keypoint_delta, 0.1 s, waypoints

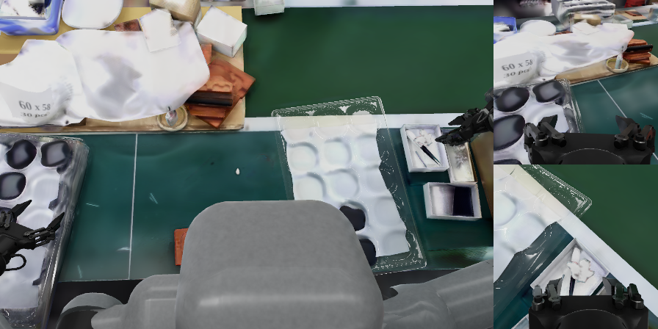R 543 1124 496, -25 94 23, 67 0 74, 65. L -469 1068 268, 30 56 77, 94 -2 -35, 89. Camera 1239, 1 94 34, 100 -1 0

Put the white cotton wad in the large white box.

done
